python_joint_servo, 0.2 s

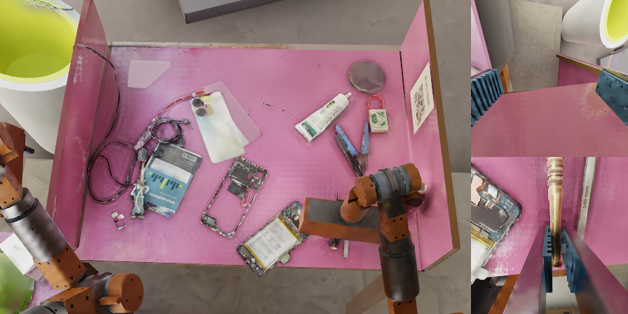R joints 126 -90 -103 -99 11 133 25, 374 -211 28, 1 1 -100, -12 -99 -1, 8. L joints -121 -115 78 -120 34 125 -63, 461 392 117, 28 0 -96, 96 1 28, 88. Camera 73 -18 1166, 38 1 -92, 2 -100 0
right.servo_j([2.199, -1.573, -1.801, -1.728, 0.185, 2.326, 0.441])
right.gripper.move(0.008)
left.servo_j([-2.114, -1.999, 1.354, -2.088, 0.585, 2.184, -1.098])
left.gripper.move(0.088)

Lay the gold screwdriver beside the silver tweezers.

right.servo_j([2.180, -1.568, -1.807, -1.718, 0.183, 2.297, 0.439])
right.gripper.move(0.000)
left.servo_j([-2.108, -2.002, 1.355, -2.087, 0.584, 2.179, -1.099])
